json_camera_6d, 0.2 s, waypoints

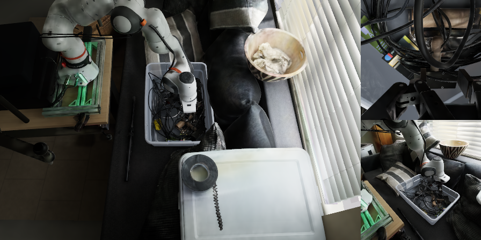R 56 -14 1465, 9 54 84, 67 -66 35, 46. Camera 1128, -1 -45 -89
{"arm": {"position": [0.056, -0.014, 1.465], "rotation": [-0.739, -0.532, 0.414, 0.669, -0.656, 0.350], "gripper": 0.046}}

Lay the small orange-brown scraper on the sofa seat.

{"arm": {"position": [0.071, 0.004, 1.478], "rotation": [-0.717, -0.543, 0.437, 0.689, -0.647, 0.326], "gripper": 0.046}}
